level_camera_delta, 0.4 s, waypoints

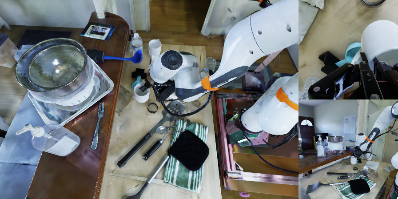R -14 732 446, -26 93 27, -72 0 -69, 11. Camera 862, 0 89 45, 100 0 0

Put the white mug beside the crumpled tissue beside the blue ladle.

R440367553502500501489
